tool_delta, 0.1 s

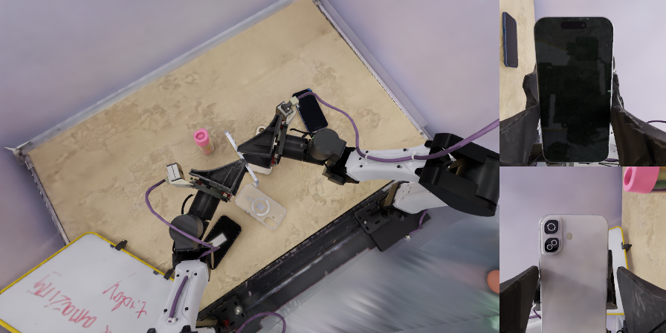R -14 635 166, -98 2 22, 2 100 -1, 82. L -25 631 127, 41 1 91, 0 -100 1, 71. Camera 837, 0 98 20, 100 0 0

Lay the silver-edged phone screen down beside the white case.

R500497500500500500476 L500500500500500500486
